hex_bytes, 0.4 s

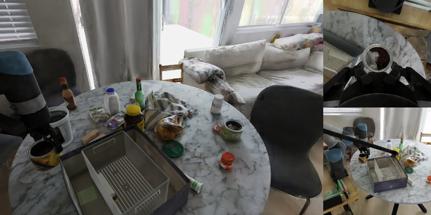R -357 443 409, 0 100 0, -92 0 40, 80. Camera 557, 1 57 82, 100 -2 0

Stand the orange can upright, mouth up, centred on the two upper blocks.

8008008008008008004B4
